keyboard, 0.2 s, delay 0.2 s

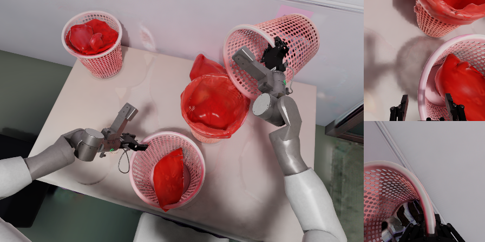R 292 648 549, 19 11 97, 53 -85 0, 17. L -167 951 320, 45 84 30, 77 -19 -61, 64. Camera 1256, 0 92 39, 100 0 0

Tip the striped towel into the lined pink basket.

R> d1 r1 x17
